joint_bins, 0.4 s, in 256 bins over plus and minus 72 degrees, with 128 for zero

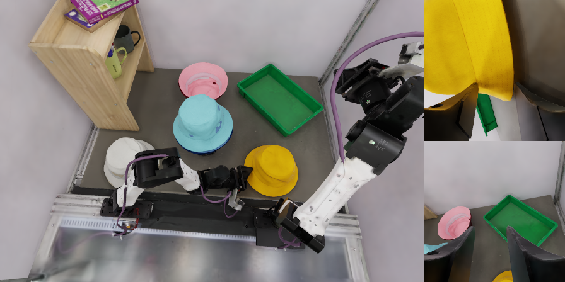R joints -35 66 107 -44 -39 16, 281 -361 529, 100 7 -5, 5 -95 -31, 40. L joints -73 123 49 51 3 92, 181 -180 33, 22 -89 -39, -9 38 -92, 46. Camera -164 -47 958, 47 3 -88, 7 -100 0

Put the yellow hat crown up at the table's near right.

128 128 128 128 128 128 122 128 124 130 120 128 128 155
